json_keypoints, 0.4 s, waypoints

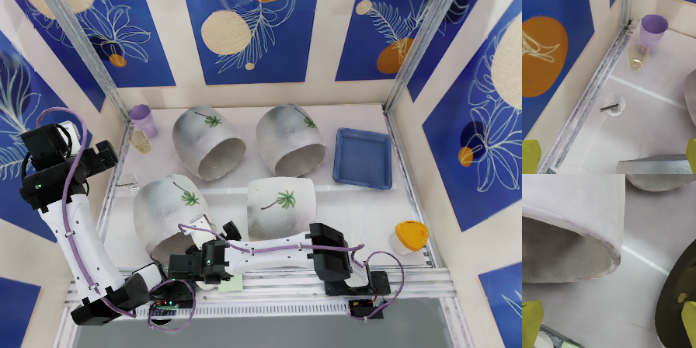R 119 130 169, 70 15 -70, 44 -86 26, 92. L 258 428 383, 67 32 -67, 44 -90 0, 93. Camera -153 -22 988, 50 1 -86, -2 -100 -2
{"right": {"points": [35.2, 112.3, 253.3, 94.0, 178.0, 154.6, 143.4, 81.9, 183.3]}, "left": {"points": [178.2, 389.6, 463.6, 283.0, 377.6, 383.1, 233.7, 479.3, 383.2]}}

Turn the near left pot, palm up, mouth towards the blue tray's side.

{"right": {"points": [44.8, 126.7, 239.9, 114.8, 190.4, 147.1, 155.9, 90.0, 177.5]}, "left": {"points": [178.3, 389.4, 463.7, 283.1, 377.6, 383.3, 233.7, 479.2, 383.4]}}
